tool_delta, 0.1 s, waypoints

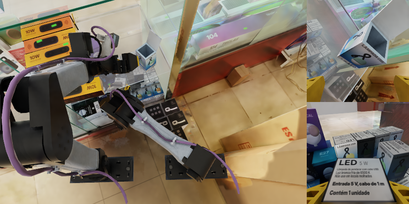R -166 827 402, 6 17 98, 100 0 -6, 60. L -87 545 365, 67 54 51, 73 -61 -31, 86. Camera 1116, 1 94 35, 100 -1 0

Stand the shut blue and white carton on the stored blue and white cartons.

R507503547490504498497 L501504499499500500501
